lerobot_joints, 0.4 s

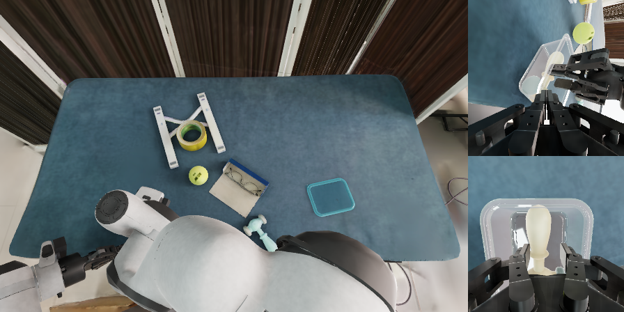R joints 43 26 13 -124 -9 149 35, 303 225 44, -2 1 -100, -28 -96 0, 39. L joints 11 5 42 -167 -65 116 36, 246 309 74, 44 -73 -53, 28 -45 85, 1. Camera 208 -24 870, 39 1 -92, 2 -100 0
{"right_j1.pos": 43.4, "right_j2.pos": 26.4, "right_j3.pos": 13.3, "right_j4.pos": -123.9, "right_j5.pos": -9.5, "right_j6.pos": 149.2, "right_j7.pos": 35.0, "right_grip.pos": 46, "left_j1.pos": 10.9, "left_j2.pos": 4.6, "left_j3.pos": 41.6, "left_j4.pos": -167.1, "left_j5.pos": -65.0, "left_j6.pos": 115.5, "left_j7.pos": 36.2, "left_grip.pos": 1}

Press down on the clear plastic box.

{"right_j1.pos": 44.7, "right_j2.pos": 28.5, "right_j3.pos": 12.3, "right_j4.pos": -121.9, "right_j5.pos": -11.7, "right_j6.pos": 149.4, "right_j7.pos": 37.6, "right_grip.pos": 46, "left_j1.pos": 10.9, "left_j2.pos": 4.6, "left_j3.pos": 41.6, "left_j4.pos": -167.1, "left_j5.pos": -65.0, "left_j6.pos": 115.5, "left_j7.pos": 36.2, "left_grip.pos": 0}
